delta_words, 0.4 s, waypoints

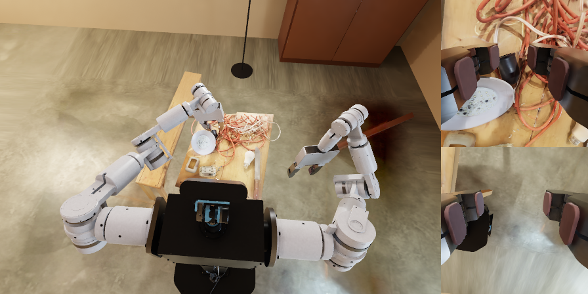R 439 1152 513, -1 100 4, 100 1 10, 101. L -18 1214 841, 15 97 21, 99 -15 -4, 56. Camera 1273, 1 86 50, 100 -1 0

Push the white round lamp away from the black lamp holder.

R left 1 away 3 ccw 7 L left 2 near 10 open 3
